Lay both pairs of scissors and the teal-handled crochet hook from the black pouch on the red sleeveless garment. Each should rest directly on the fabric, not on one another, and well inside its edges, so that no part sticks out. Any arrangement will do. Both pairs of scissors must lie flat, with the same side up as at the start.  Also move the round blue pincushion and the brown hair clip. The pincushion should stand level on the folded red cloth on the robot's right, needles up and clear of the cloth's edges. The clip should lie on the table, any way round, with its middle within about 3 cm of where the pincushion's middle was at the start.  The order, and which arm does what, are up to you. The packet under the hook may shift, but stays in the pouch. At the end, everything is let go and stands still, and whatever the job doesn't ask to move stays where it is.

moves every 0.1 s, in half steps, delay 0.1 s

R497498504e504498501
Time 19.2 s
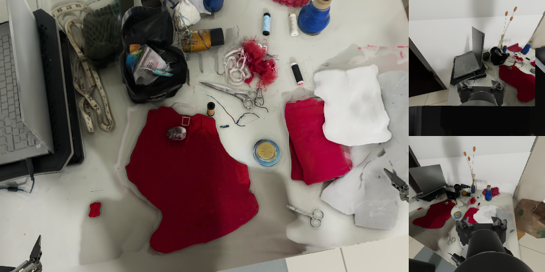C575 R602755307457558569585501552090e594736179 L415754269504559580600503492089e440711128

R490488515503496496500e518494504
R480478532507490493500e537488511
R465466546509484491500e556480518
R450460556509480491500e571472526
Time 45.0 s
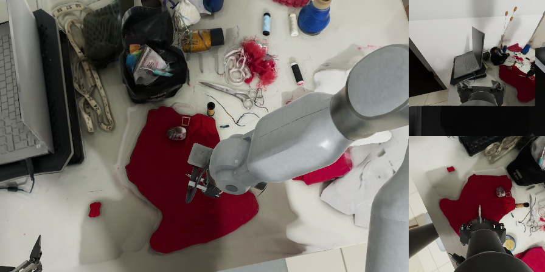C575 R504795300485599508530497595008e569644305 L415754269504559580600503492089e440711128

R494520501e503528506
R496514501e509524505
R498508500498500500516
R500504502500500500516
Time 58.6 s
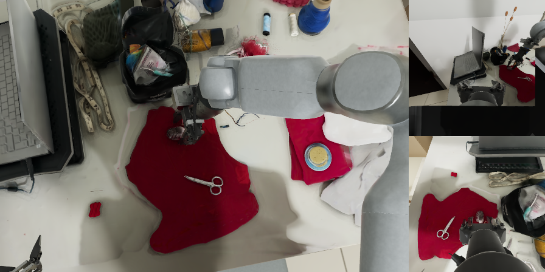C575 R487798330468595495477497597055e569659307 L415754269504559580600503492089e440711128

R500506500500502500492
R502502500500500500492
R500498500500500500484
R502500500500500500484
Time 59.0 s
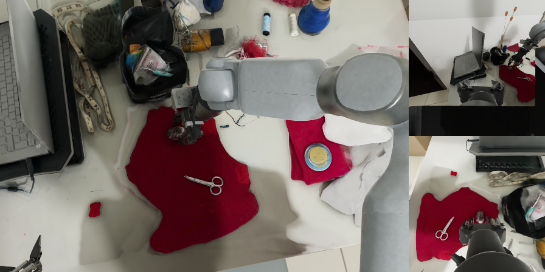C575 R487799330468595496477497597046e569661308 L415754269504559580600503492089e440711128

R502500500500500500484
R500500500500500500484
R500500500500500500484
R500500500500500500484
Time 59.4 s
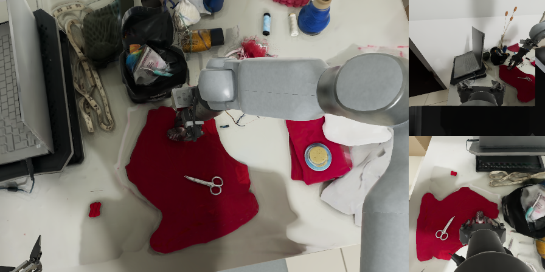C575 R487799330468595496477497597031e569661308 L415754269504559580600503492089e440711128

R500500500500500500492
R500500500500500500492
R500488500500500500492
R500476500
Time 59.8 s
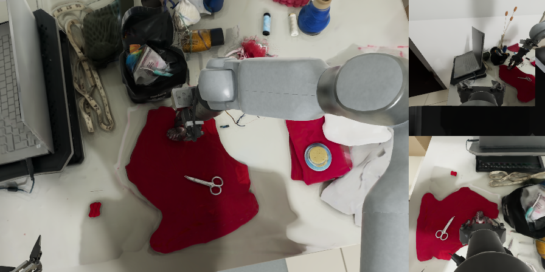C575 R487799330468595495477497597031e570660307 L415754269504559580600503492089e440711128

R499450504
R499434504
R497410506
R499392504
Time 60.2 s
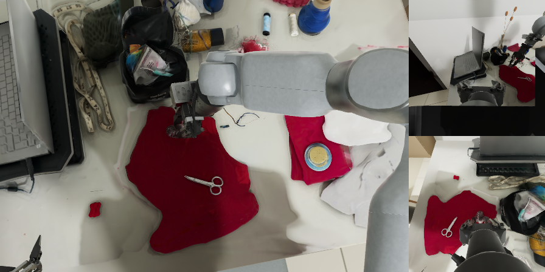C575 R487789329469595495477498597031e572654306 L415754269504559580600503492089e440711128

R497382508
R497382508
R497428506
R499474506
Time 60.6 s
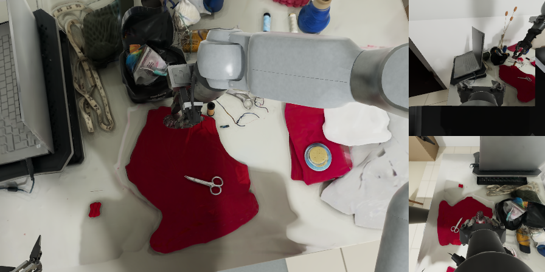C575 R487768330468595495477497597031e577641303 L415754269504559580600503492089e440711128

hold
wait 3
R537518507502502498490e521504497
R627564517505508497490e569512485
R722612502505514497490e621524468
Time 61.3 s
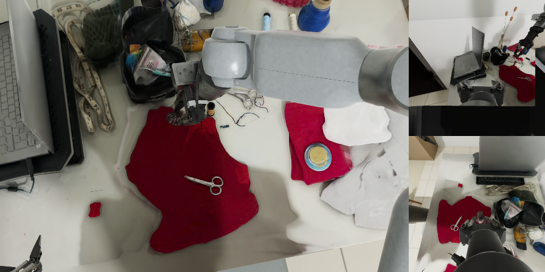C575 R493770331468595498478495597031e582640301 L415754269504559580600503492089e440711128

R765632456498516498490e648532450
R731618409490516501490e637534442
R647576415490514503490e591526454
R561532456495508503490e541512477
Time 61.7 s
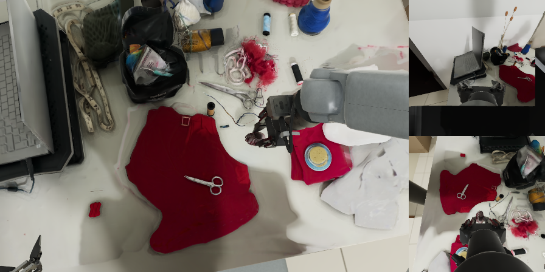C575 R536792322469595499486496599031e604645293 L415754269504559580600503492089e440711128

R511504491
R498498502
hold
hold
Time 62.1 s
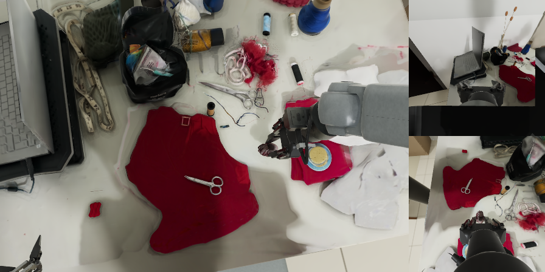C575 R541794319468595499488497599031e609647291 L415754269504559580600503492089e440711128

hold
R498512500
R498524500
R500526500500498500490
R500524500
R500524502
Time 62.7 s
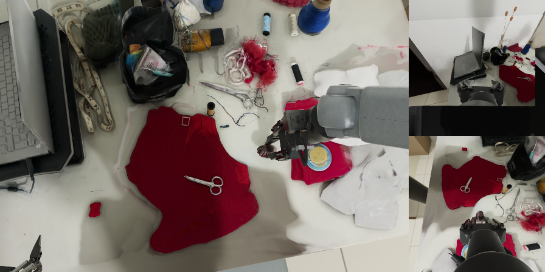C575 R541798319467594499488497599031e608649292 L415754269504559580600503492089e440711128

R498518500
R498514500
R498508502500500498516
R500504502500500498516
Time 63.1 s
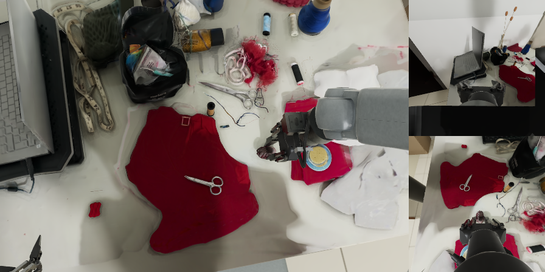C575 R541802319467595499488497599033e607651294 L415754269504559580600503492089e440711128

R498500502500498500513
R498498502
R497482504
R497464508
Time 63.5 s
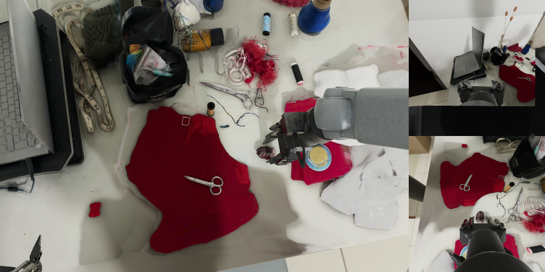C575 R541802319468595499487497599046e606651294 L415754269504559580600503492089e440711128

R492440529500500500492
R490424547500502500492
R490448541502502500492
R493480521
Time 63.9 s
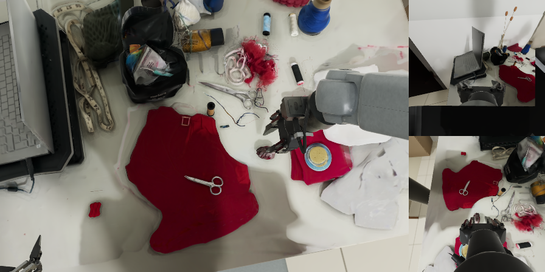C575 R540792322468595497487498599041e607645292 L415754269504559580600503492089e440711128

hold
hold
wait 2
R491500521502508502500e502508502
R474500569505528505500e503528506
